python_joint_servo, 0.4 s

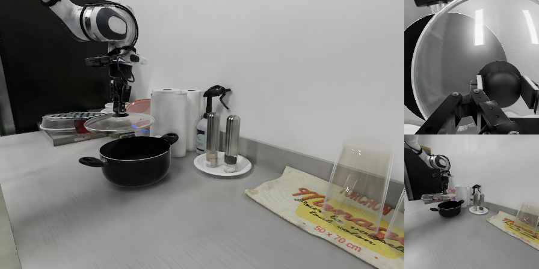R joints 5 31 14 -93 -7 116 25, 623 184 227, -15 -1 -99, 6 100 -2, 47. Camera 265 -609 395, 67 68 -29, 72 -70 3
arm.servo_j([0.079, 0.548, 0.239, -1.624, -0.131, 2.027, 0.434])
arm.gripper.move(0.047)

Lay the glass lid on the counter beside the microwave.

arm.servo_j([0.153, 0.572, 0.262, -1.607, -0.117, 2.018, 0.553])
arm.gripper.move(0.007)
